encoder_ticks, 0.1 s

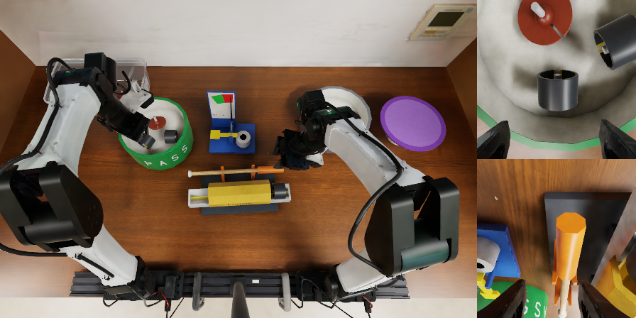R joints 12 102 73 -54 -25 101, 324 -105 114, 1 45 -89, -100 -4 -4, 38. L joints 7 109 95 -67 2 33, 394 293 156, 15 -3 -99, -44 -90 -4, 62. Camera 43 1 785, 39 1 -92, 1 -100 0
2183,3211,2875,1433,1759,3198,38,2133,3286,3130,1281,2073,2424,62

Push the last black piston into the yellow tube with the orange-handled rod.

2207,3195,2820,1483,1823,3221,38,2133,3286,3130,1281,2073,2424,62
